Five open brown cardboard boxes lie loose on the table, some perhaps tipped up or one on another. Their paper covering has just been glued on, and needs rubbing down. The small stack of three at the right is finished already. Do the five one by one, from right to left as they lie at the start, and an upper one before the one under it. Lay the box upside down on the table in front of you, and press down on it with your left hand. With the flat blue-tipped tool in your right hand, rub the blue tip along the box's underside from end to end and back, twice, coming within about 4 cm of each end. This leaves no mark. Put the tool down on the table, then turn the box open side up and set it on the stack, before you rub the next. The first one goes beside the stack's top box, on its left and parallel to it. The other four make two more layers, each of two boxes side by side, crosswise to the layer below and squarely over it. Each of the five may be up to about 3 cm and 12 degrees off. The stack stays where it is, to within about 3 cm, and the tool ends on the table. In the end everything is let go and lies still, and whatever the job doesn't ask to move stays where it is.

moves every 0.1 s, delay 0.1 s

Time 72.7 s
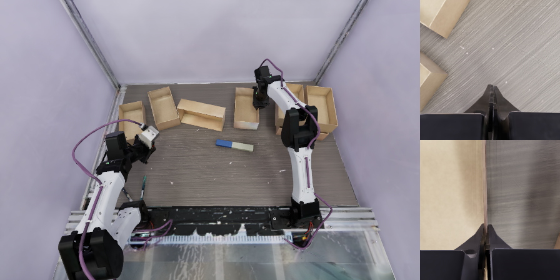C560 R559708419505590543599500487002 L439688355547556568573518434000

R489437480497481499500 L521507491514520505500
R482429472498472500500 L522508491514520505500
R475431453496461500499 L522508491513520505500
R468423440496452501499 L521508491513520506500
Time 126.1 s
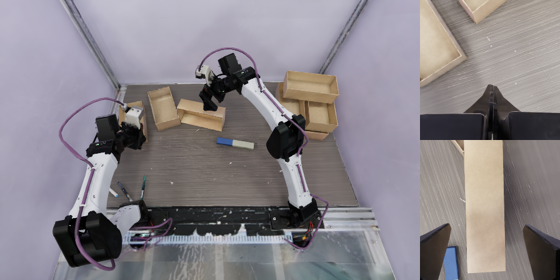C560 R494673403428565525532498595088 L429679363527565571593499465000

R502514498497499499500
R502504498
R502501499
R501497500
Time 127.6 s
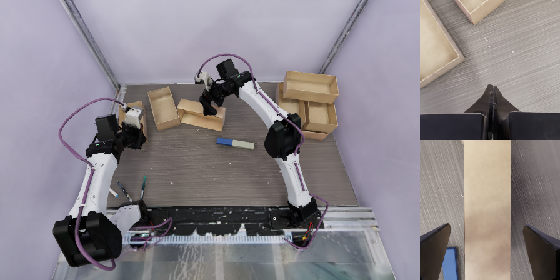C560 R493680403428566522530501595088 L430679362530565570593498463000

R494527506503501502500 L518513486495512490500
R495533505501501501500 L521514484494514488500
R496522505 L525515483493516484500
R497509504502500501500 L528516481493517482500
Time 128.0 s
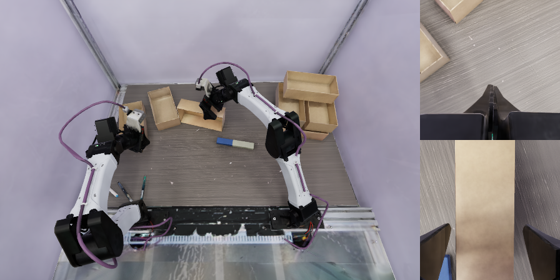C560 R493689403428566521530501595088 L434681359541564565588489455000

R498500503 L530517479492518481500
R499497501501500500500 L531516478493519480500
R500498498499500499460 L531514479493520480500
R502498496498500499460 L530513478493519479500
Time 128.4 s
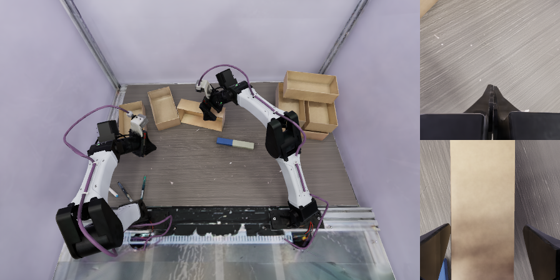C560 R493691404428566522530500595083 L440686355560560554578472444000

R509487494498498499460 L530512478493519479500
R516475492498497499460 L529511477494518479500
R524463484498496499460 L525510481495516482500
R530452478499496500460 L521508485496513484500
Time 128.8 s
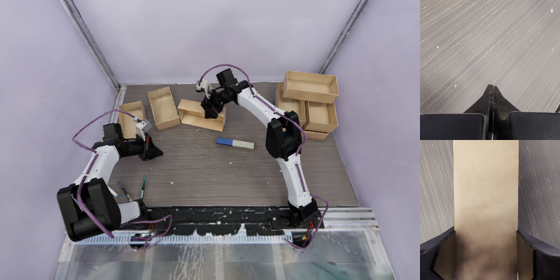C560 R494690402428567520528502596060 L447691350576552539562456435000

R523448464504493503490 L519506487496511486500
R512452450507491505490 L519505487495510487500
R504471427505488504490 L518504486495509488500
R495484417505486504490 L516503486495508489500
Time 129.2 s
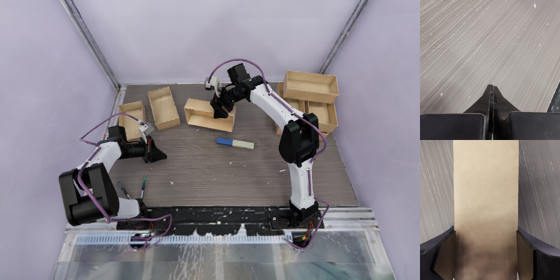C560 R504678391428567518526501597060 L450694348584545530552448432000

R493495410503486503490 L514501488495507491500
R494498410501488502490 L512501489495506492500
R494499419502489502490 L510499491496504494500
R493500428503490503490 L509497493497503495500
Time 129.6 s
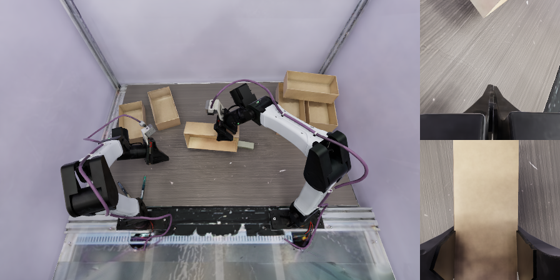C560 R504677361426567508512501599060 L452696347587542526547445431000

R493509447503493503490 L508495494497503495500
R493519462502495502490 L508495494497503495500
R495523483500499501490 L508495494497502495500
R496522495499501499490 L508495494497502495500
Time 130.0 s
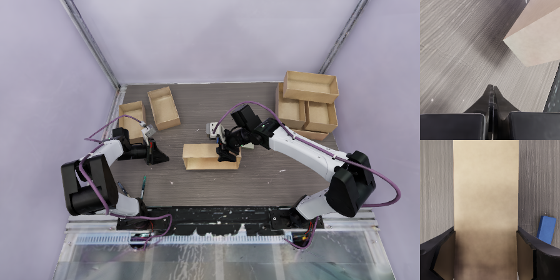C560 R503680341424565501501500600060 L452696347587542525546445431000

R496513503 L506496495497502496500
R495506505 L504497496498501497500
R495505505 L502498498
R496506503
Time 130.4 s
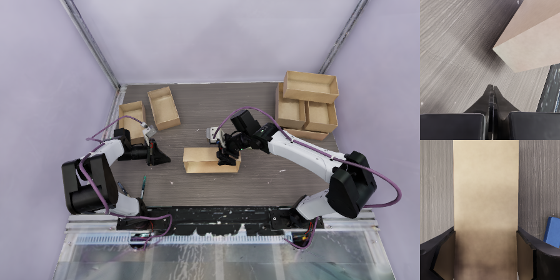C560 R503682340424565501501500600060 L454695345589539523543441432000

R497507503
R498507502
R498507502
R499506501
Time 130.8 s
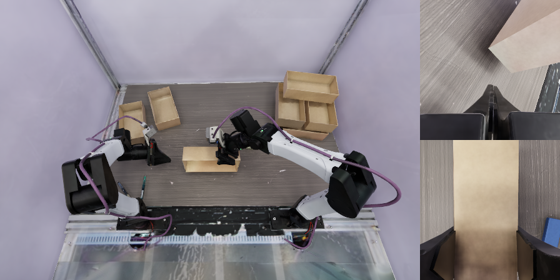C560 R502683340424565502502499600060 L454695345590539522543441432000

R500504500
hold
hold
hold
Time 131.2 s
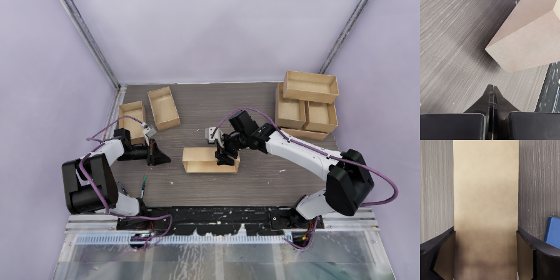C560 R502684340425566502503501600060 L454695345590539522543441432000

hold
R499503502502499500490 L500501503499499501500
R498507504504500500490 L501502504497498501500
R498515504504499499490 L503503504493496500500
R498523503504499498490 L504505504490494501500
R498521502502499498490 L506506504486491500500
R499517501 L508508503483490500500
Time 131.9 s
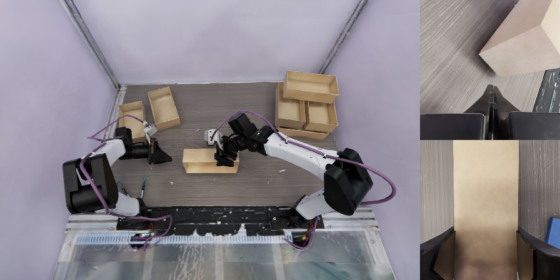C560 R502688340426567503503499600060 L455694346590538522543437435000

R499506500501498500490 L510511501480488500500
R500500498500498500490 L512512502478487500500
R504498495499497499530 L512511501479488499500
R507497492498496498530 L511509502481490499500
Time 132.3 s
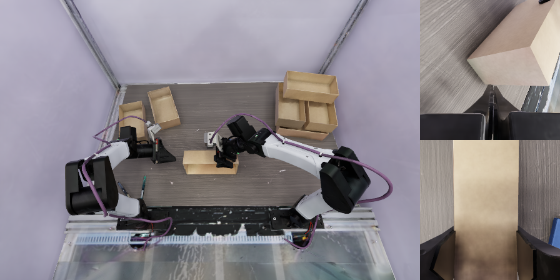C560 R502691340426567503503499600060 L460695346589540522545426450000

R517486490497494498529 L509508502483491499500
R527474488496493499500 L508510501485492500500
R538458492494496502500 L506512499486492501500
R545445497494499506500 L504513499488493502500
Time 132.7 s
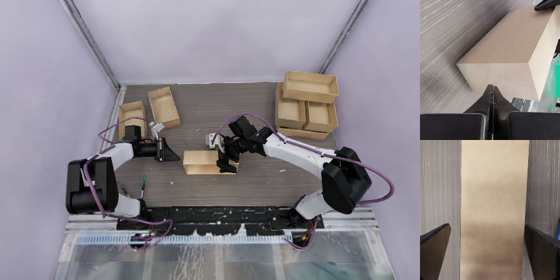C560 R506690339428569499500502600089 L464695346589540521545419462000

R551459497484509510500 L501513499491494502500
R555479493473517513500 L500512499493496503500
R549500497464526516483 L499513499495497503500
R541513501458531518483 L498512499496497503500
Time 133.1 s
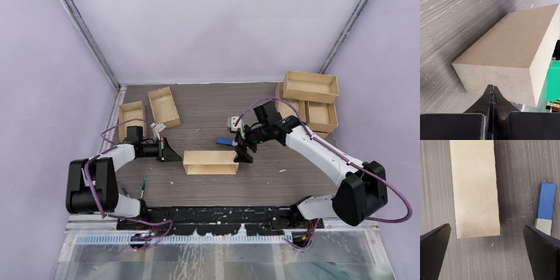C560 R522678344422562505515511598087 L465695346589540521545416469000

R524516502456535520460 L497512499496497503500
R511513507456537522469 L497513499496497504500
R500516507457537523462 L497513499496497504500
R495517509459537523482 L497512499497497503500
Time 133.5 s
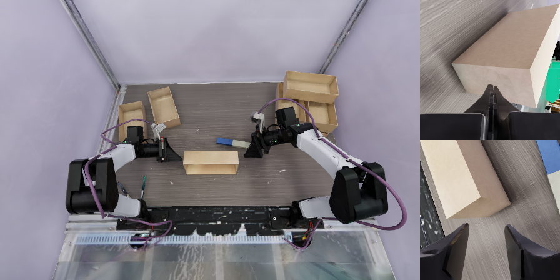C560 R532686345416552514544551574042 L465696346589541521546416470000

R490520506467529519474 L498509499498498502500
R488520505476522515484 L499504500
R488516503485512510477
R490514499492505505488
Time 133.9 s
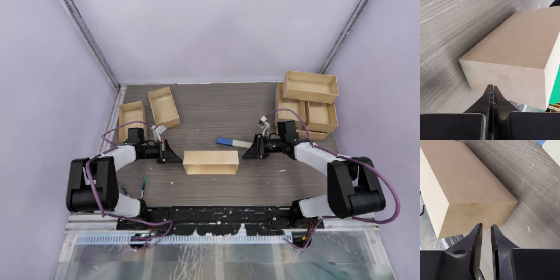C560 R531696345414546524552577538010 L465698345587544522549417473000

R493507499496501503494
R496503499
R499502499
R500502498
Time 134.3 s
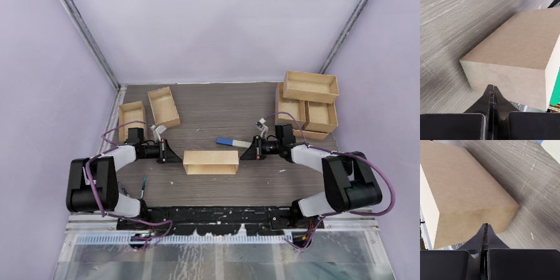C560 R529697346413544524550580534000 L465699346587544522549417473000

R500503497
R501503496
R501503496
R500503497
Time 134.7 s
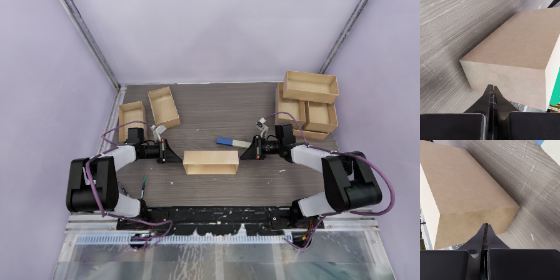C560 R529698346413544524550580533000 L465699346587544522549417473000

R500502497
R500501498
hold
hold
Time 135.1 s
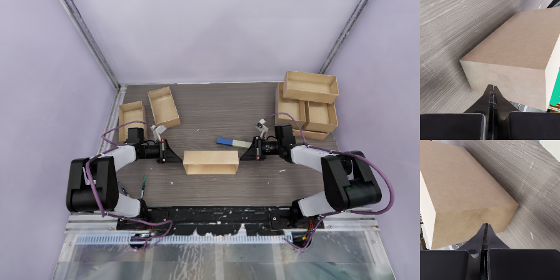C560 R529698345413544524550581532000 L465699346587544522549417473000

hold
R496502501500501500500 L505501505499499500500
R492505502500503499500 L509503510499497501500
R488501503 L513501508
R486496506502503499500 L513501505500497501500
R488491508502503499500 L511499501499497501500
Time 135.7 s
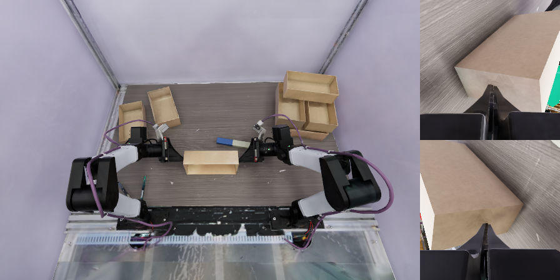C560 R526699343413544522549581531000 L468698346587544521548417473000

R489489507501503499500 L510495499500497501500
R488486505503502499500 L512492497
R486484504504501500500 L514491494501502499500
R487483502504499500500 L515489490499504497500
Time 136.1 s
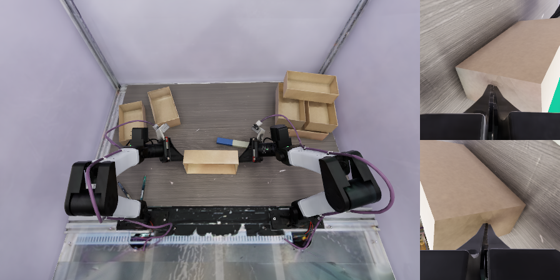C560 R525699344415547524552581527000 L468698348584547527553419476000

R487483499503497502500 L515487486496506495500
R487475499503496502500 L516480485495507494500
R487468499503496503500 L516472484495507493500
R486459501510492503500 L517462486502511493500
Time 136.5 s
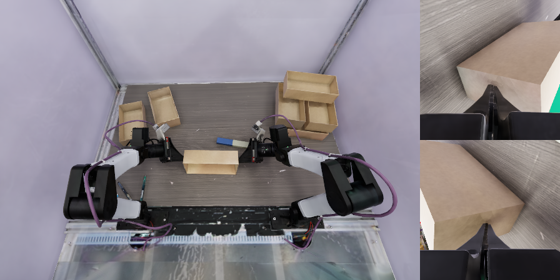C560 R525699343417550524555580524000 L468698347582550527556420477000

R485450505519489505500 L517454490511514493500
R485450510536483504500 L517456493526521495500
R484454511549478502500 L517461493537526497500
R485462510565472497500 L516471495553532503500
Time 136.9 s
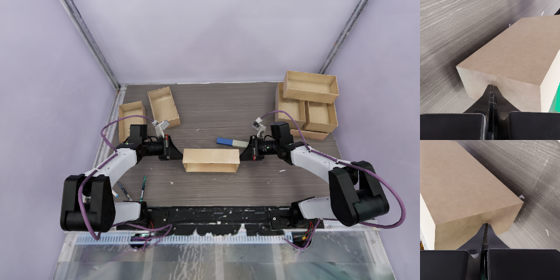C560 R525693343416549525555575536000 L469691346583549527556425465000

R485468511577467493500 L515476498566536507500
R486471510586464490500 L514479498575538512500
R486473507590462487500 L513485496579538516500
R486473506588463487500 L513488493575535518500
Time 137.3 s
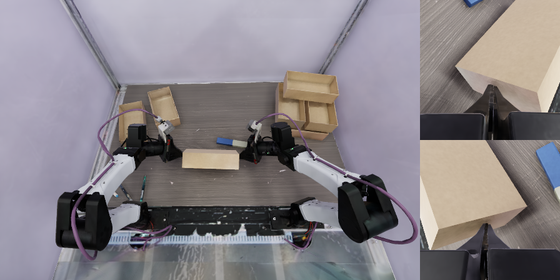C560 R525690344415544528547541578000 L469687347584544531550458424000

R485471507586465488500 L512489494572532519500
R485477508573470491500 L512495496560527516500
R485483507561475494500 L512501497549523513500
R486489506544481499500 L511509497533517508500
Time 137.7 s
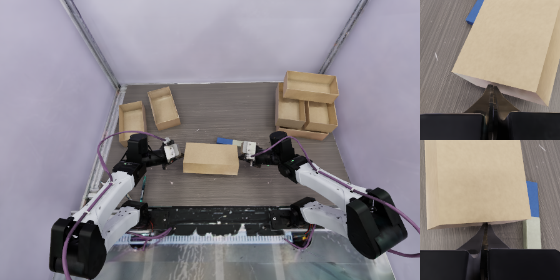C560 R525692342414542528515469594000 L470688345585539534524529407000

R486492505532486504500 L510514497521513504500
R486493504522490506500 L510512496513510499500
R486495502515492508500 L510511497509509496500
R487495501512493508500 L509510496507508496500
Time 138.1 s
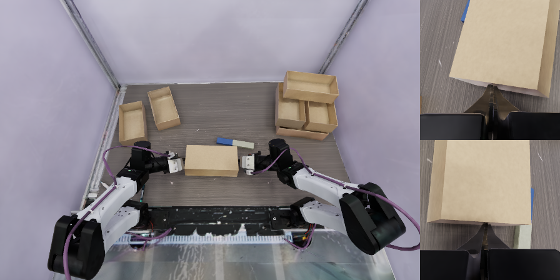C560 R525698341413541528504450586000 L470695343586540533514545412000

R488495501511493508500 L508508496506507495500
R487493500510493507500 L508504496506507495500
R488491500509492507500 L508502496505508495500
R494494498508491506500 L504502496503509495500
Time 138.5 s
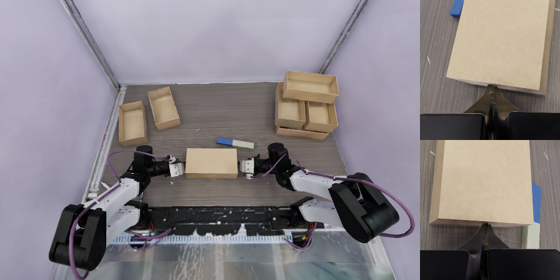C560 R525703341413540528503448585000 L470701342586540532513544411000

R500499496506490505500 L500503495502510495500
R506499493502491504500 L494500494500508495500
R512498492499494503500 L488496496499505496500
R513494501491499503500 L488495499489495497500
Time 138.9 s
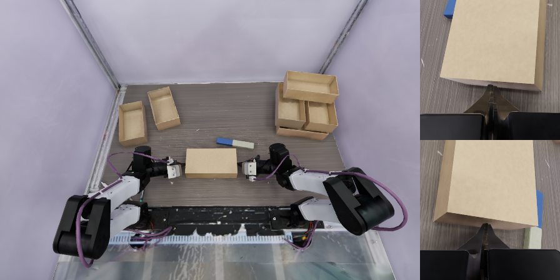C560 R525704340410536523500446584000 L468703341588538528510543410000

R512492507483502503500 L490495501479487498500
R510485528474506505500 L494491499465479495500
R509478549468510506500 L493489498452471494500
R503482562464512507514 L492486499443465493500
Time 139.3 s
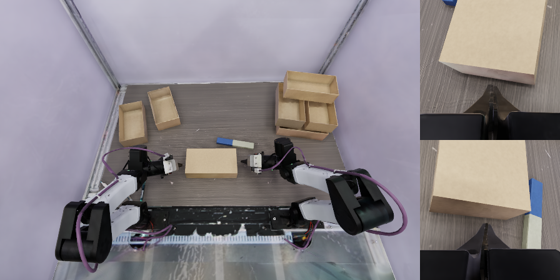C560 R529702345409536522505458591000 L465702340586541530521525406000

R497489564461513507514 L492485498438462492500
R490501550466510506536 L494485500437461492500
R487508539472508505524 L497487501437461491500
R491510521482505504540 L505491507438462491500
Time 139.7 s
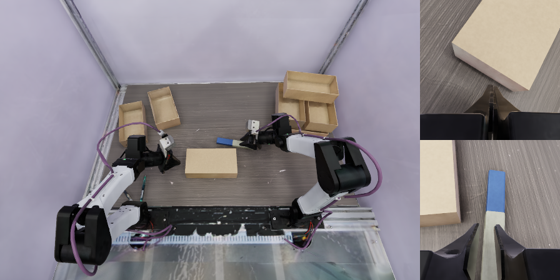C560 R529700366410537521518488598028 L464695342580551532550475417000

R494510510489502502525 L511492513440463490500
R496502505496500502517 L519496519442464490500
R496495506 L523498524442464491500
R496491507 L523500524449468493500
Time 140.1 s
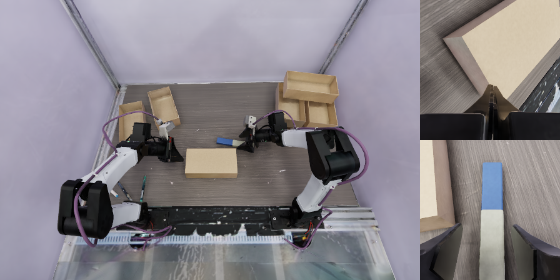C560 R529705368410539519522502598061 L469694345575561524565434463000

R496490507 L521500523455472495500
R496490507 L513500518469480497500
R496491507 L508500515480487499500
R496492507 L504500510489492501500
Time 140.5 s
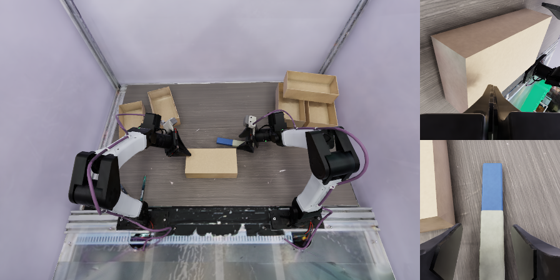C560 R528704368410539519522502598061 L475695350574566514565425509000

R497495504 L502498507495495501500
R498498502 L501498506498497501500
L500498506
L499499506
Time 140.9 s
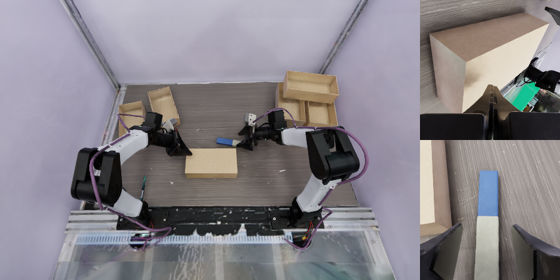C560 R527703370409537519521500598061 L476695351574566512564425517000

L499499506
L499499506
L499500505
L499501503
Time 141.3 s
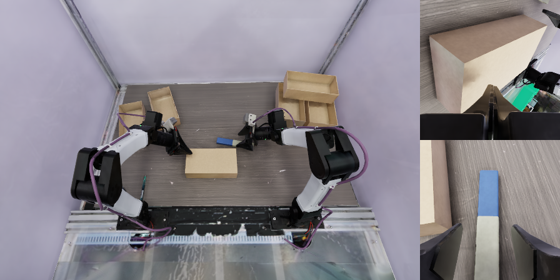C560 R527703370409537519521501598061 L476694352573567513564425517000

hold
hold
hold
hold
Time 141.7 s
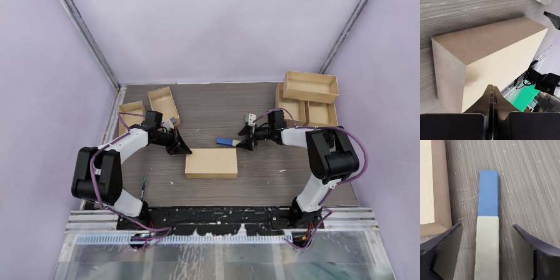C560 R527703370409537519521501598061 L476695353573567513565426517000

hold
R499505502501501500500 L501501501
R498510505502501500500 L501502502
R497521504 L501504503
R497531502 L501506504
R499532499 L501505503
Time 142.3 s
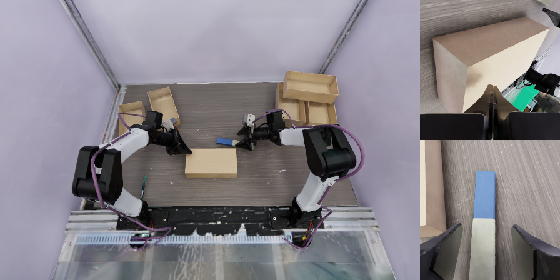C560 R526705372409536520521499598061 L476696353573568513565427518000

R501529495 L501504503
R503521494499501499494 L501502503
R503516495500501499494 L501502502
R504514494498501498495 L501502501
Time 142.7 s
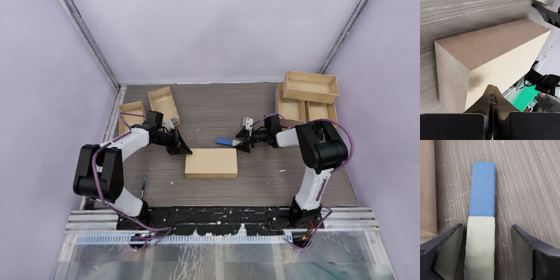C560 R525711372408535519520498598057 L476696353573568513565426518000

R505513492496501497500 L501502501
R505514492496502497500 L501502501
R506514491495502496500 L500503500
R506513489494502496460 L500503499
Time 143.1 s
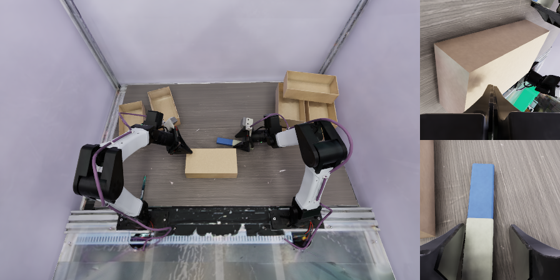C560 R525711372408534519520498598055 L476696354573567514565426517000

R507513487492502495460 L500503498
R509501487494501493460 L500503497
R511489486497501490471 L500503496
R515472480506498484471 L500503496
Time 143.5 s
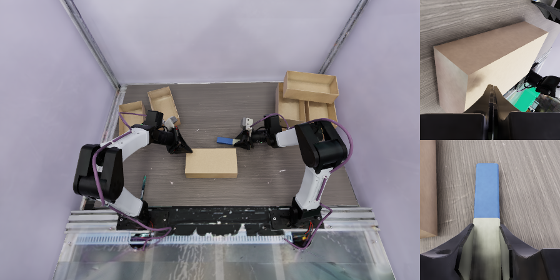C560 R525711371408535518519499598030 L476696354573567514565426516000

R517456478517496479471 L499502497
R519447471532490474490
R522448464541486469490
R525459459545484465490
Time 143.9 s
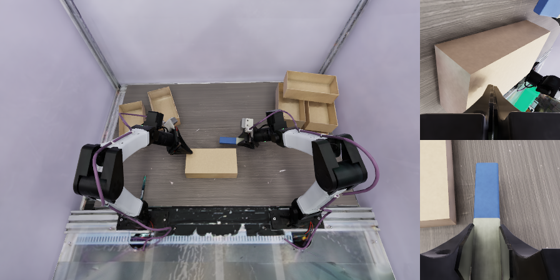C560 R528697366414546521512478597030 L476697354573567514565426517000

R528472456546484462490
R528478460547486462490
R527478464548487464490
R525483467548489466490
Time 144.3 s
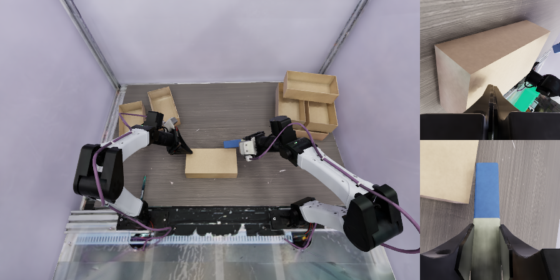C560 R531681352425557533484435574030 L476697354573567514565426517000

R524487469547490467490
R520499474539492473490
R517506480532495478490
R514512491520498486490
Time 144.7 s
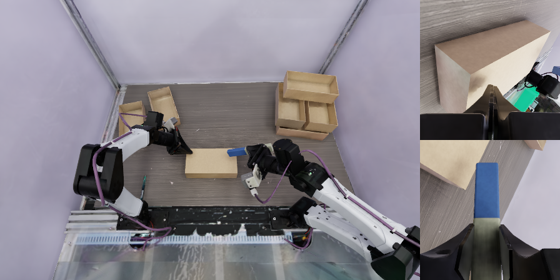C560 R532675339432556547456417535030 L476697354573567514565426517000

R510515497511500491490
R509509504506503495490
R507504505505503497490
R506499506505503498490
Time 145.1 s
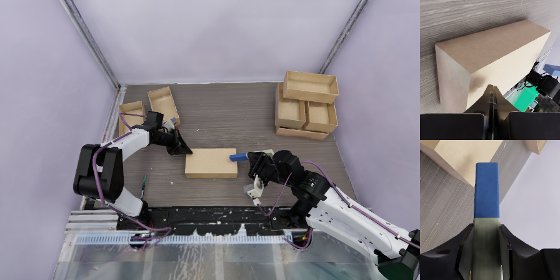C560 R534679336435558550448419526030 L476697353573567513565426517000

R505499505505503499490
R504499505504503499490
R504499505504503499490
R503498504504502500490
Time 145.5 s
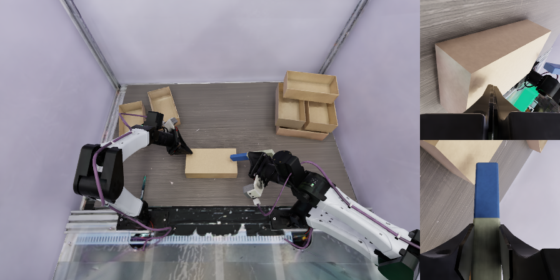C560 R535679336436558551447419526030 L476697353573567513565426517000

R502497504503502500490
R500497503
R499497502
R499498501
